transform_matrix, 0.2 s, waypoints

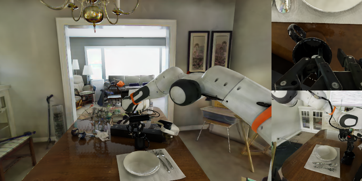R 728 -220 98, -2 1 -100, 63 78 -1, 37. Camera 138 536 611, 60 -78 -18, -79 -61 -1
matrix: -0.776 0.631 -0.022 0.728 0.631 0.776 0.011 -0.220 0.025 -0.005 -1.000 0.098; gripper: 0.037

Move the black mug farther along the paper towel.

matrix: -0.777 0.630 0.002 0.736 0.630 0.777 0.004 -0.223 0.001 0.004 -1.000 0.077
